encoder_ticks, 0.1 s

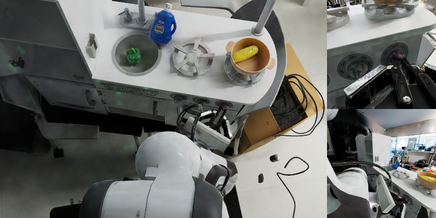R joints 4 37 -21 -135 -156 123 9, 561 -261 216, 75 -58 -30, -62 -78 -5, 14. Camera 231 -27 1268, 33 -4 -94, -13 -99 0
2097,2468,1813,514,268,3451,2146,14

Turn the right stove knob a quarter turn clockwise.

2040,2469,1871,512,276,3401,2443,0
